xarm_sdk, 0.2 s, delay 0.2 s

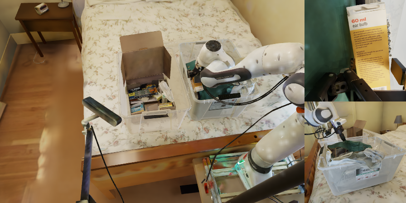R 502 236 167, 28 0 -96, 0 100 -1, 56. Camera -293 587 1103, 57 -6 -82, -10 -99 0
arm.set_servo_cartesian([501.8, 236.2, 167.2, -179.7, 16.4, -179.7])
arm.set_gripper_position(538)

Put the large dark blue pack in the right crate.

arm.set_servo_cartesian([481.5, 265.0, 257.6, -177.4, 16.6, -170.1])
arm.set_gripper_position(537)
